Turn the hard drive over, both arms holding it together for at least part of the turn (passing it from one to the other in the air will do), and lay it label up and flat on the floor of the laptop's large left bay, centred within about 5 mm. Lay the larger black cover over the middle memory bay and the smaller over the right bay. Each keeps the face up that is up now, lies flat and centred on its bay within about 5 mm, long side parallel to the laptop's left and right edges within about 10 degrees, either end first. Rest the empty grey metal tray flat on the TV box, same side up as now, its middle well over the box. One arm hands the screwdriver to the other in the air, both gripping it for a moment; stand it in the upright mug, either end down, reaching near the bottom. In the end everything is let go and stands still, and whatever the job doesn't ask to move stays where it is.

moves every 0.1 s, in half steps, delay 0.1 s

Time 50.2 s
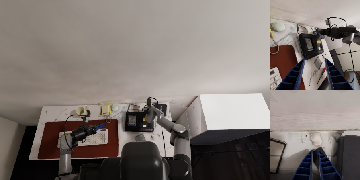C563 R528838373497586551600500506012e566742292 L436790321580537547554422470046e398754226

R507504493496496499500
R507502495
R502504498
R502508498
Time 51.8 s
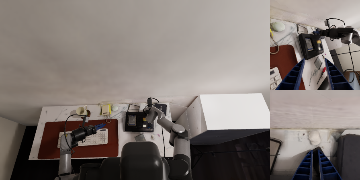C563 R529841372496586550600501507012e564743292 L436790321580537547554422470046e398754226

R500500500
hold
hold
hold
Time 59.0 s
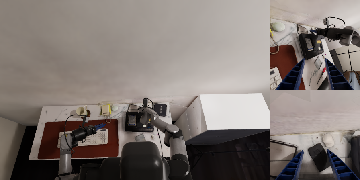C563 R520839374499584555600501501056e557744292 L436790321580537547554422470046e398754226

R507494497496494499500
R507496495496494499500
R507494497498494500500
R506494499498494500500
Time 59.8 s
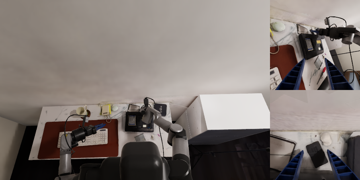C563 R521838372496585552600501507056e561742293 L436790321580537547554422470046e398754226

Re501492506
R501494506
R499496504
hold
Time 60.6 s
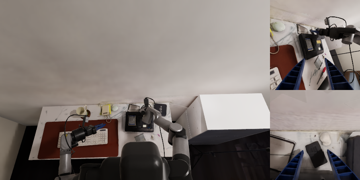C563 R521838372496585552600500507056e561742294 L436790321580537547554422470046e398754226

R500506500
R498512500
R498518500
R498520498
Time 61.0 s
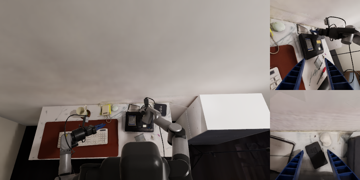C563 R521839373496585552600501507056e560742294 L436790321580537547554422470046e398754226

R501518496
R501514496
R501512496
R501512496
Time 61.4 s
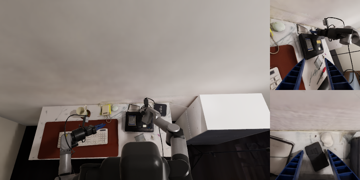C563 R521842373496585552600500507056e558743293 L436790321580537547554422470046e398754226

R499508494498500500469
R501506494498500500469
R503506494498500500481
R503506494498500500485
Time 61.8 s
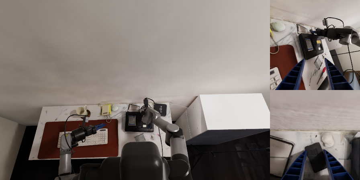C563 R521842373496585552600501508041e557743293 L436790321580537547554422470046e398754226

R503506494498500500485
R503506494498500500485
R503474496
R503444496
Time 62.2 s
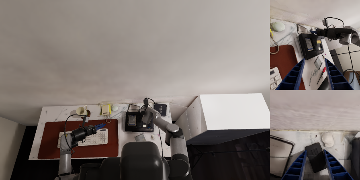C563 R521841372496586551600500507040e559742294 L436790321580537547554422470046e398754226

R497422506
R495420507
R500430490
R503438472
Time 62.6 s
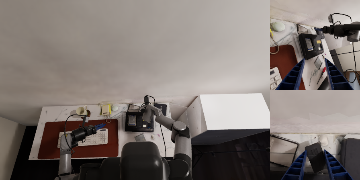C563 R522826372496586551600500507040e568736296 L436790321580537547554422470046e398754226

R505444460
R505446460
R504468476
R499490492
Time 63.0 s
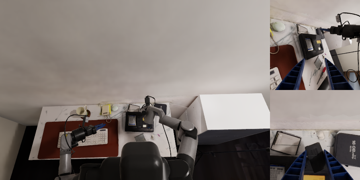C563 R522816366495586552600500508040e576733295 L436790321580537547554422470046e398754226

hold
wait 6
R502508490500504500490e501508496
R508528463498510498490e503526484
R514550429499516496490e503548468
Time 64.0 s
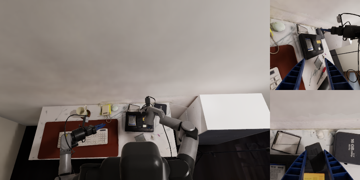C563 R524818363498585552600499504040e577736293 L436790321580537547554422470046e398754226

R516558403499522496490e504564452
R514554391502528498490e502570441
R510538394506534503490e501568435
R508524402507534507490e501560435
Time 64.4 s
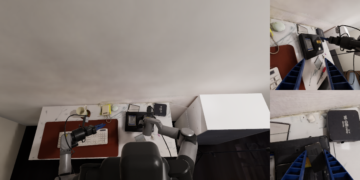C563 R528827344511583554598498482040e578746284 L436790321580537547554422470046e398754226

R507512424507528507490e501546443
R504506450503518505490e500528464
R500502478501508504490e501510484
R499500496
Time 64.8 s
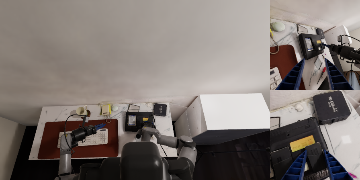C563 R529828334516582556595503468040e578754276 L436790321580537547554422470046e398754226

hold
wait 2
R500512500
R502520498
R501518496
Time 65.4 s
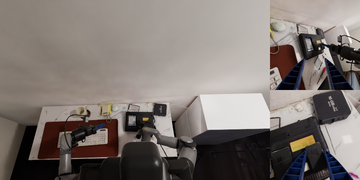C563 R529830334516581556595504468040e578754275 L436790321580537547554422470046e398754226

R498514498
R498516498
R500514498
R501510496
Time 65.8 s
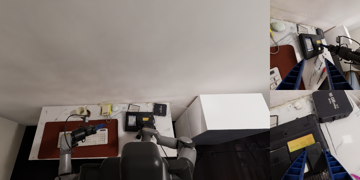C563 R529832334516581556595503468040e577755275 L436790321580537547554422470046e398754226

R498504498
R498504498
R498502498498500500514
R498502498498500498509
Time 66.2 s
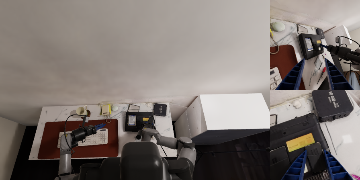C563 R529833334516582555595503468042e577755274 L436790321580537547554422470046e398754226

R500500500500500498506
hold
hold
hold
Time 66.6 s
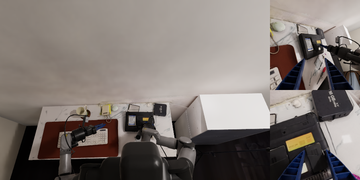C563 R529833334516582555595503468049e577755275 L436790321580537547554422470046e398754226

R500488500
R500476500
R493462493500500500540
R485456483502500500540
R486472487502500502532
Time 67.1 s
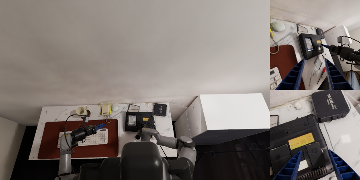C563 R528827332517581555595502468082e577754275 L436790321580537547554422470046e398754226

R494490497500500502512
hold
hold
hold
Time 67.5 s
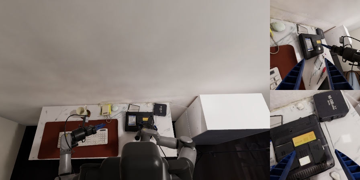C563 R527825331516582555595503468094e577754276 L436790321580537547554422470046e398754226

hold
R496502499500502500500e496500501
R487506492497506506500e491498507
R475514480492514511500e486496514
R464518472489520514500e478494523
R455518464485524518500e471490528
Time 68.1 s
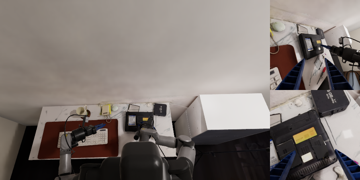C563 R523828327515586549590508458094e574753278 L436790321580537547554422470046e398754226

R454518458483528517500e468488531
R455516454483532515500e462486532
R458514450484534511500e458484533
R462508449484536510500e458480533
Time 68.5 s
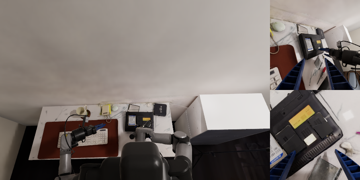C563 R514832317515593534576511436094e567750284 L436790321580537547554422470046e398754226

R468504450485538506500e458478531
R475502453486536502500e459478530
R481500458488534500500e461478526
R488496463490532498500e468480521
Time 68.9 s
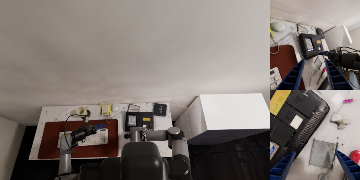C563 R508832306519597518554505416094e559746290 L436790321580537547554422470046e398754226

R491496470494526497500e473484516
R495496479497518495500e478488512
R498498488496510497500e487492508
Re495496503
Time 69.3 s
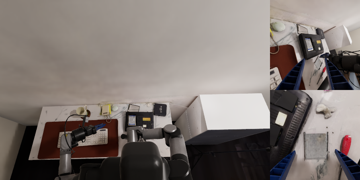C563 R507831301523597511541500409094e555744292 L436790321580537547554422470046e398754226

hold
hold
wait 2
R502512500500500500495
R502524500500500500495
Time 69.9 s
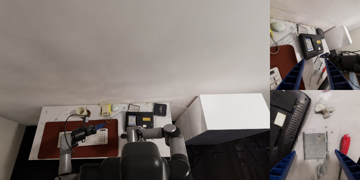C563 R507832301523597511541501409092e555744292 L436790321580537547554422470046e398754226

R505530497
R505524495
R503524496
R501528496e490502498
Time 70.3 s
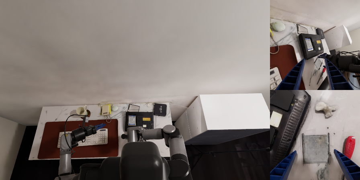C563 R508837301523597511541501409089e554745292 L436790321580537547554422470046e398754226

R501522496e492500501
R502514500
R500514500
R500512498500500500469
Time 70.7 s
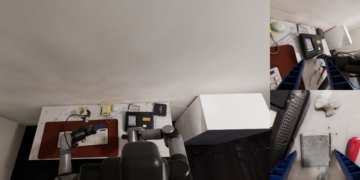C563 R508841301523597511541501409089e553745291 L436790321580537547554422470046e398754226

R501506496500500500469
R501502496500500500482
R501502496500500500486
R501502496500500500486
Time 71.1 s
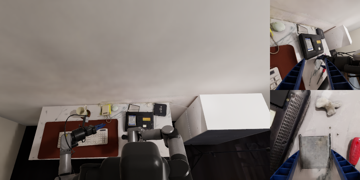C563 R508841301523597511541501409074e553745291 L436790321580537547554422470046e398754226

R501502496498500500486
R501472496
R500442498
R512416526
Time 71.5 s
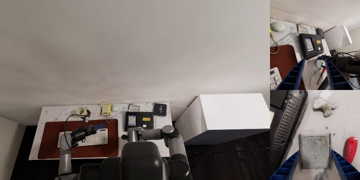C563 R508836300523597510541499409074e555743293 L436790321580537547554422470046e398754226

R527410547
R536406561
R535406559e540424539
R535406559e536416539
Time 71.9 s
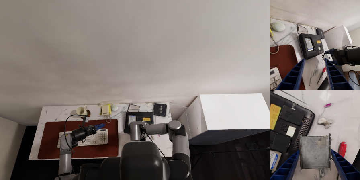C563 R515818309523597509541498409074e562733298 L436790321580537547554422470046e398754226

R534404563
R520442538
R505480517
hold
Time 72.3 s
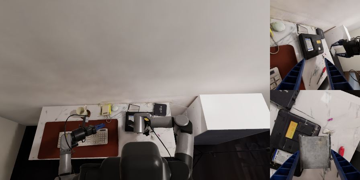C563 R519807316523597510541500409074e567723303 L436790321580537547554422470046e398754226

hold
Re500500500
R499502504500498500490e500500500
R501506508498494502490e500500500
R500510512496490501490e502502498
R504514515494490501490e504502499
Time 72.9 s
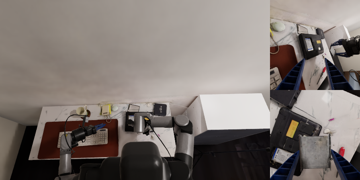C563 R519808318522597510545499411074e568723302 L436790321580537547554422470046e398754226

R503518517493488503490e505504497
R504520523493484505490e509504497
R508522528493482505490e509504497
R511524532493482505490e509504497
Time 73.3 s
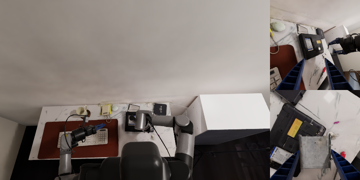C563 R520811322518598508556496418074e569724302 L436790321580537547554422470046e398754226

R512526535493482505490e509504495
R516526539495480505490e509506495
R519526542497478506490e511504496
R523526544497478506490e511504496
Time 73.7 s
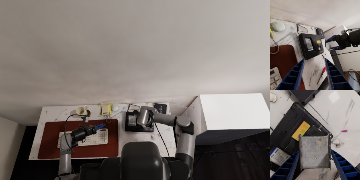C563 R522816330513599507570496429074e571725301 L436790321580537547554422470046e398754226

R529528547499476506490e511506496
R532528550501476506490e511506494
R536524551501476504490e511504494
R540522551503476505490e509504495
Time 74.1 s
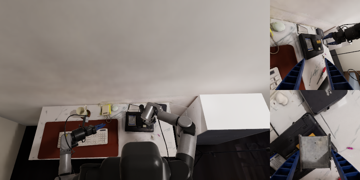C563 R528822341507599509583499444074e573725300 L436790321580537547554422470046e398754226

R542522552504476503490e511504496
R548522553506476501490e509506495
R548520551508478501490e509506495
R553516547506480499490e511504494
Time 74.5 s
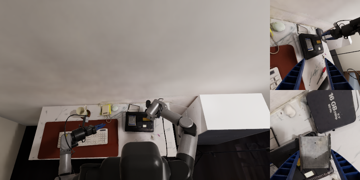C563 R536826352503599514592503462074e574726300 L436790321580537547554422470046e398754226

R553514545507480497490e509504495
R550512543509480497490e509504495
R551510537509482497490e511502496
R549508533507484497490e509502495
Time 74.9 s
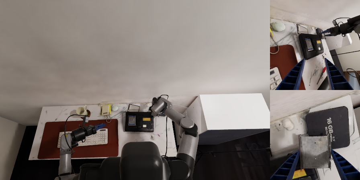C563 R546828361502598521597503477074e576727299 L436790321580537547554422470046e398754226

R546508528507486495490e507504497
R539506523505490497490e505504497
R532504517505492497490e503502496
R524502514504494499490e502502498
